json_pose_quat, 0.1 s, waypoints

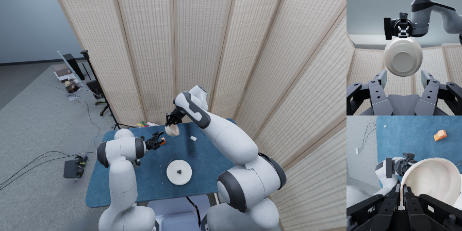R 496 57 442, -6 61 -79, 8 -78 -62, 4. L 489 107 317, 7 -78 63, -100 -9 0, 59. Camera -114 17 1136, 71 0 -71, -2 -100 -3
{"right": {"position": [0.496, 0.057, 0.442], "rotation": [0.325, -0.944, -0.048, 0.016], "gripper": 0.004}, "left": {"position": [0.489, 0.107, 0.317], "rotation": [0.610, 0.321, -0.291, 0.664], "gripper": 0.059}}

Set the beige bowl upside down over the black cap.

{"right": {"rotation": [0.322, -0.945, -0.046, 0.014], "gripper": 0.000}, "left": {"position": [0.493, 0.109, 0.319], "rotation": [0.608, 0.319, -0.285, 0.668]}}
